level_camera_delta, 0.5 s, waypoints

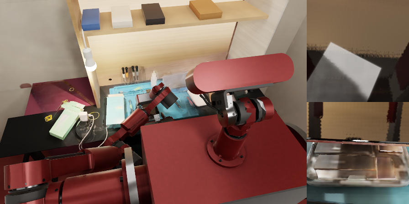R 1 936 746, -28 38 88, 95 0 30, 92. L -28 908 833, -17 85 49, 96 3 29, 76. Camera 962, 0 74 68, 100 0 0

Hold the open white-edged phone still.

R498503504500500500501 L501504500500501499486
